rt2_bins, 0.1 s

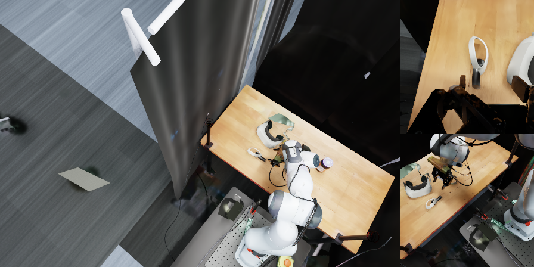R 459 262 156, -5 60 -80, 98 17 6, 70. Camera -253 241 1870, 28 25 -93, 66 -75 0

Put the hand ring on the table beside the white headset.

1 128 128 128 128 128 128 45
